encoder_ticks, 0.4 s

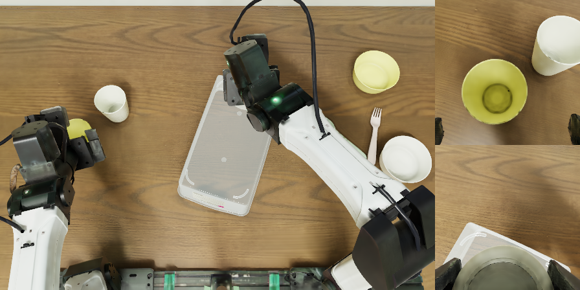R joints 32 98 80 -31 18 19, 424 -54 197, 68 6 -73, 10 -100 1, 62. L joints 14 60 36 -21 3 -2, 298 323 143, 68 15 -72, 26 -97 4, 92. Camera 35 16 889, 32 -1 -95, 0 -100 1
2412,3162,2955,1697,2249,2260,62,2210,2733,2457,1810,2077,2028,92

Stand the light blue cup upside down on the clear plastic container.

2416,3174,2924,1734,2257,2264,57,2220,2779,2420,1859,2059,2049,93
